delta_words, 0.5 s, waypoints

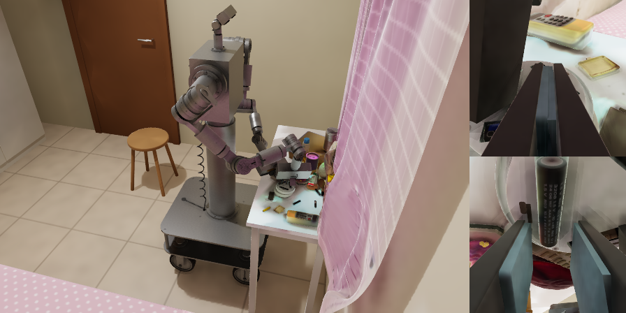R 269 1070 1357, -1 88 47, -100 0 -2, 21. L 224 1070 1357, 39 30 -87, -92 1 -40, 0. Base. Camera 1138, 0 56 83, 100 0 0

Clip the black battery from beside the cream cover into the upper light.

R right 13 up 10 near 9 tipaway 1 cw 19 tipleft 9 close 1 L left 1 down 3 away 1 tipaway 1 tipleft 1 B500500500
